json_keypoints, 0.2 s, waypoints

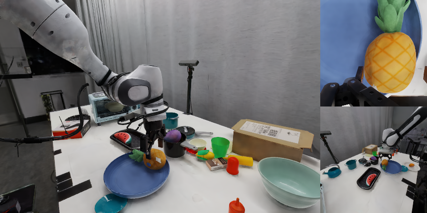R 629 16 73, -1 0 -100, 90 43 -1, 88. Camera 353 -469 440, 52 80 -29, 83 -56 -5
{"arm": {"points": [629.9, 15.9, 192.6, 580.1, -7.7, 73.1, 677.1, 39.2, 72.0]}}

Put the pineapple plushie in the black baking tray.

{"arm": {"points": [625.0, 15.7, 168.0, 575.7, -7.6, 48.2, 673.5, 38.4, 47.8]}}
